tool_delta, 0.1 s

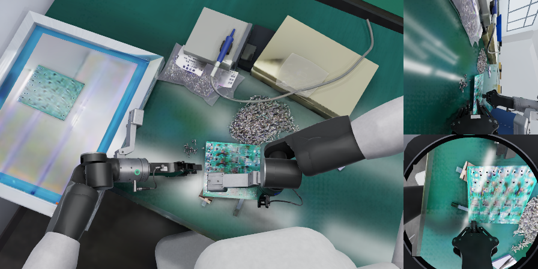R 152 1061 162, 0 100 -1, 8 1 100, 0. L -19 1044 222, 86 50 11, 50 -86 2, 20. Camera 1070, 0 96 29, 100 0 0

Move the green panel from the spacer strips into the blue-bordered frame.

R500500500500500500500 L500500500500500500499
